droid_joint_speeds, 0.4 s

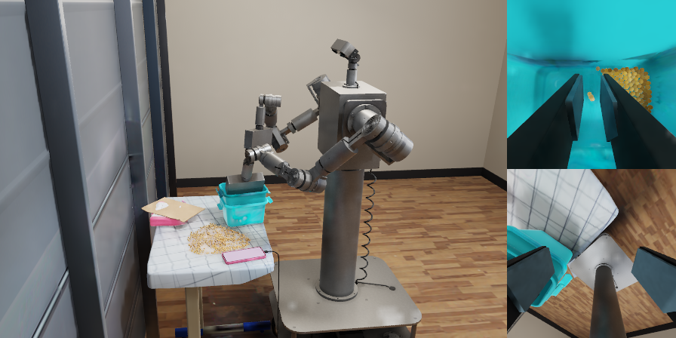R joints 148 -87 44 109 57 -130 -59, 345 -246 204, 8 8 -99, -68 -72 -12, 82. L joints -128 -114 154 -57 -32 66 17, 427 -73 88, 8 -49 -87, -99 -16 0, 16. Camera 553 1716 885, -9 -93 -34, -100 10 0

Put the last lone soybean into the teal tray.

[0.00, 0.00, 0.00, 0.00, 0.00, 0.00, 0.00, 0.00, -0.11, 0.26, -0.05, -0.81, -0.11, 0.57, -0.28, 0.82]
